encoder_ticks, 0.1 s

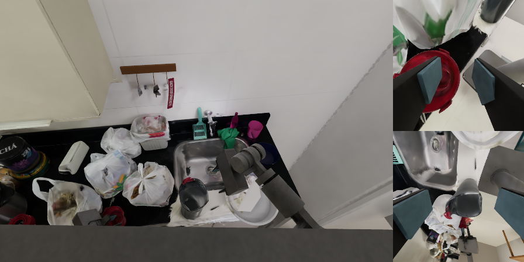R joints 124 -114 62 58 7 -83 -70, 415 -106 520, 13 28 -95, -95 -26 -20, 82. L joints -73 -60 138 -71 -9 -2 0, 289 349 350, 44 -47 -76, -74 -68 0, 41. Torso joints 445. Base. Camera 70 -1 1253, 64 -1 -77, 1 -100 1
3454,754,2749,2707,2128,1108,1248,82,1216,1361,3621,1238,1941,2025,2053,41,445,0,0,2048

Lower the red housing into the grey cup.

3454,754,2749,2707,2128,1108,1248,82,1191,1333,3642,1328,1932,1971,2060,40,445,0,0,2048
